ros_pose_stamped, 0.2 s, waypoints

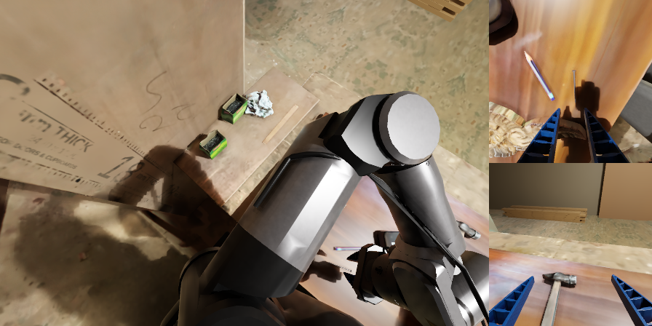R 432 -322 168, 92 24 -30, 25 -97 0, 101. L 189 -16 113, -5 1 -100, -95 -31 4, 32. Camera 86 258 726, 23 18 -96, 64 -77 0
right_pose: {position: {x: 0.4322, y: -0.3220, z: 0.1679}, orientation: {x: -0.798, y: -0.102, z: -0.588, w: 0.078}}
right_gripper: {position: 0.1009}
left_pose: {position: {x: 0.1889, y: -0.0157, z: 0.1127}, orientation: {x: 0.808, y: -0.589, z: -0.024, w: 0.010}}
left_gripper: {position: 0.0319}

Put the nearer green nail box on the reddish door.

right_gripper: {position: 0.1010}
left_pose: {position: {x: 0.1921, y: 0.0167, z: 0.1300}, orientation: {x: 0.797, y: -0.603, z: -0.027, w: 0.005}}
left_gripper: {position: 0.0379}
